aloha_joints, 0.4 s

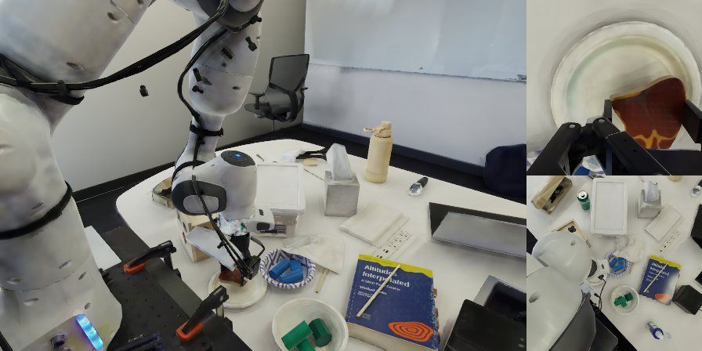R joints -15 44 20 -149 36 193 -45, 347 29 40, -2 11 -99, -14 98 11, 65. Camera -21 -459 622, 63 64 -44, 70 -71 -2
[-0.261, 0.761, 0.346, -2.605, 0.637, 3.367, -0.788, 0.74]

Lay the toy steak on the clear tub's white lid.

[0.147, 0.427, 0.034, -2.588, 0.633, 3.001, -0.615, 0.27]
